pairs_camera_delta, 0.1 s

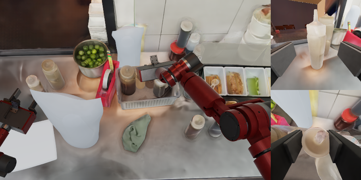R 70 -94 1171, -13 -21 97, 98 -19 9, 42. L -446 24 1174, 34 -79 50, 94 31 -14, 78. Camera 1197, 0 -42 -91

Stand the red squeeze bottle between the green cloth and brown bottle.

R: position x=+0 y=-7 z=-13 rotation rx=+0.2 ry=-0.1 rz=+0.0 grip=-42 | L: position x=+0 y=+0 z=+0 rotation rx=-0.1 ry=+0.0 rz=+0.0 grip=-1
